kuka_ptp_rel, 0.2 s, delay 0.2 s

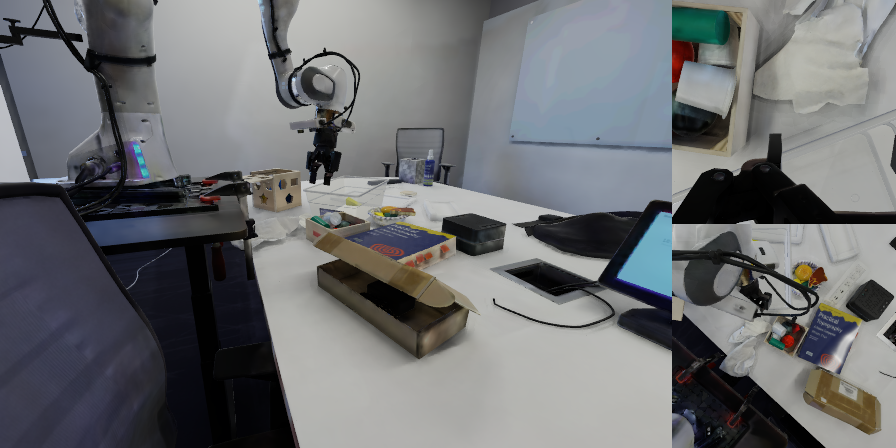R joints 21 32 -8 -128 -4 145 -2, 454 87 143, -23 -15 -96, -32 95 -7, 68. Camera 143 -812 315, 36 88 -31, 93 -38 0

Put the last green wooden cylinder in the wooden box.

PTP_REL {A1 -7.92, A2 0.31, A3 1.96, A4 -0.03, A5 0.31, A6 -1.03, A7 -4.93}
GRIP(68.6)
